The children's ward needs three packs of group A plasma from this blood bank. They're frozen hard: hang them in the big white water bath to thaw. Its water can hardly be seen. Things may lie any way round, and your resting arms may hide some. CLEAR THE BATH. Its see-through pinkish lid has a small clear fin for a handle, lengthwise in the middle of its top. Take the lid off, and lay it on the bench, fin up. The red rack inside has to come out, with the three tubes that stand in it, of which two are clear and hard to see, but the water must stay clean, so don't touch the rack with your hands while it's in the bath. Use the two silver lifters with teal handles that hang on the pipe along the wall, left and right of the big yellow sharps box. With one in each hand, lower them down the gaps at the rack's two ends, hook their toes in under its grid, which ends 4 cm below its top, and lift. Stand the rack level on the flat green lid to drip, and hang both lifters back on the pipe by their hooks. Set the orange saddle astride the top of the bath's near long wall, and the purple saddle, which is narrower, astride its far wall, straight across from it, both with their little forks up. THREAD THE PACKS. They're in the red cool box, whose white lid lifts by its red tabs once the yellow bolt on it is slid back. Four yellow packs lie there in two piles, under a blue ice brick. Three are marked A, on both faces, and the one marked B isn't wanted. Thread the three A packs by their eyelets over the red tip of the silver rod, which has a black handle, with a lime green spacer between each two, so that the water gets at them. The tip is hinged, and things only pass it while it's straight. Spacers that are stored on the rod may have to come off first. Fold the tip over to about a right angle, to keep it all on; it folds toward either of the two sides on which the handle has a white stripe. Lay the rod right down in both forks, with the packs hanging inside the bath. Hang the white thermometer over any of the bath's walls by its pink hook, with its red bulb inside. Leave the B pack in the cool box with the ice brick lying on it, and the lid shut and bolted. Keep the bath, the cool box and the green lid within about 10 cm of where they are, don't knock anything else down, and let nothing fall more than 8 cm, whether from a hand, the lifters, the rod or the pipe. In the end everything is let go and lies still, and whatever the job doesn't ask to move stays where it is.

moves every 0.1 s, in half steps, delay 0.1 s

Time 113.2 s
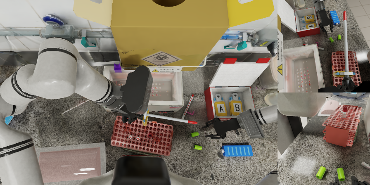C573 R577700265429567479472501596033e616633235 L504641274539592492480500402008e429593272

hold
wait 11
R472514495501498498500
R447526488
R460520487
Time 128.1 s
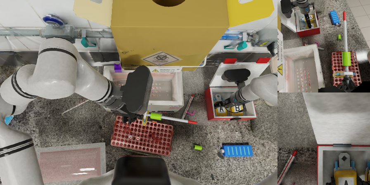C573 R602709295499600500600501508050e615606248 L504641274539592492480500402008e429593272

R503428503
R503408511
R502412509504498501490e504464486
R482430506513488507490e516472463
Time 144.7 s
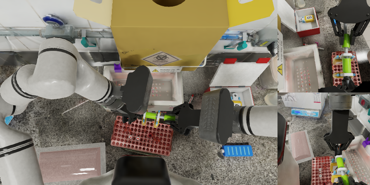C573 R525632270439578513520499598018e597555212 L504641274539592492480500402007e429593272

R489504501
R489504501
R492504500
R496502501
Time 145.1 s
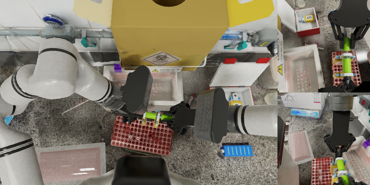C573 R523633270439579513520499598018e595553213 L504641274539592492480500402007e429593272

hold
hold
hold
hold
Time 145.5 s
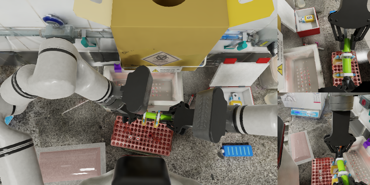C573 R523633270439579512520500598018e594553213 L504641274539592492480500402007e429593272

R500500500498500499517
R500500500498500499517
R501502498500500500514
hold
hold
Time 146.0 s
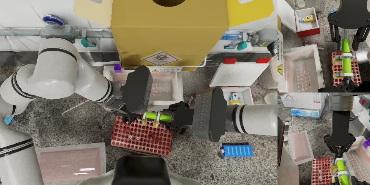C573 R523633270440579512520500598033e594552213 L504641274539592492480500402007e429593272

hold
hold
R521468497498502499500
R544434497
R551442509497510497507
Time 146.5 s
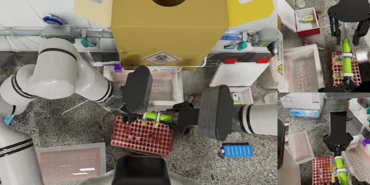C573 R526629270440579512522502597033e596554212 L504641274539592492480500402008e429593272

R555468519491520494507
R534488513495512495500
R537498516494516492507
R555498525488526491506
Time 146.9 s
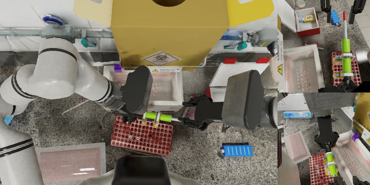C573 R536622273444582515533506594040e599555211 L504641274539592492480500402008e429593272

R540500521491518494500
R541510517489518493507
R556514521488526491507e487492511
R543512516491520494500e496498507
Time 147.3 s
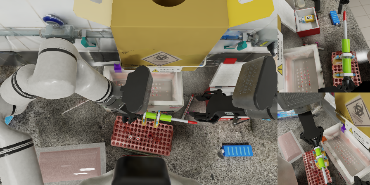C573 R545623278451586517548510587048e594553212 L504641274539592492480500402008e429593272

R542518515491516494506
R555526521490524491506
R548526515492520492500
R546528514491518494500
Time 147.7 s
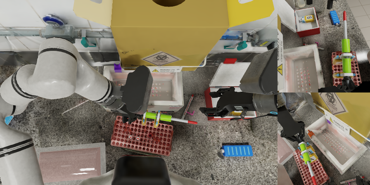C573 R555627281458589517561513578055e592551214 L504641274539592492480500402008e429593272

R556536517490522491500
R554538516492522492500
R550540513492520492500e497500520
R555546512490522491500
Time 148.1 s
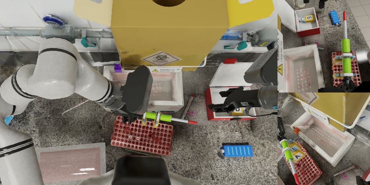C573 R565634284465592518572514568055e590550218 L504641274539592492480500402008e429593272

R555548512490522491500
R554548514491522494500
R553548512491522494500
R555550511492522492500
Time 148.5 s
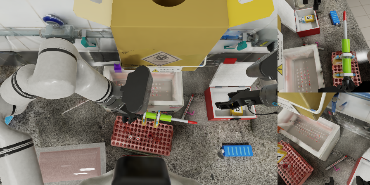C573 R576644287473595516583514555055e588550224 L504641274539592492480500402008e429593272

R553550512492520492500
R553552512492520492500
R553552510490520491500
R532530504493512494500
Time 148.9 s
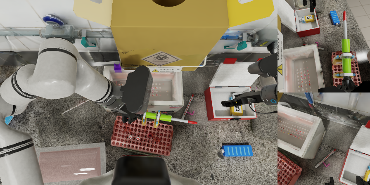C573 R587654290480597514590512541055e586552232 L504641274539592492480500402008e429593272

R530532504495512497500
R541544509493516494500
R554554508492520492500
R552554508491520494500e507528545
